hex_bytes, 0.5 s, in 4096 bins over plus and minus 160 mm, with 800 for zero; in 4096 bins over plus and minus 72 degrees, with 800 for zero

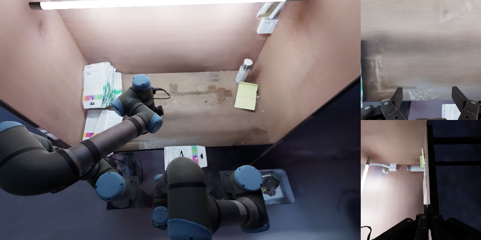R 34 1051 250, 45 0 89, 0 100 0, 2. L -166 917 502, 1 100 0, 100 -1 6, 88. Camera 1068, 0 88 47, 100 0 0

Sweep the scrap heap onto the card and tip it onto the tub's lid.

5D9897BBE800800800FFF800800800800800800000
